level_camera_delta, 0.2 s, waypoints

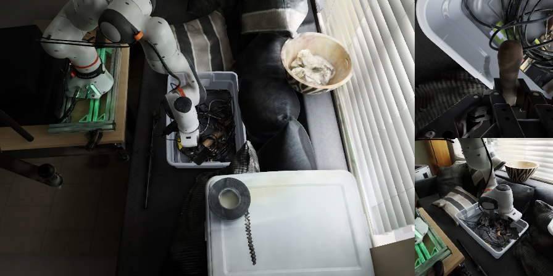R -65 1254 567, 10 99 -11, 70 1 72, 22. Camera 1128, -1 89 45, 100 1 0

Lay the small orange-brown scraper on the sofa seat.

R468491483502499500478
